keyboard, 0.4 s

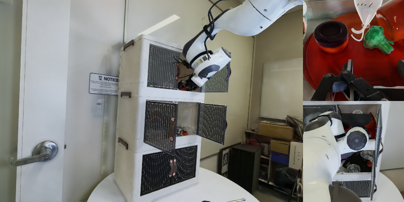R 184 -41 914, -42 52 74, 88 3 48, 75. Camera 536, 0 3 100, 100 -6 0

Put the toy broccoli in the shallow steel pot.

> a9 f3 w23 k4 e7 j4
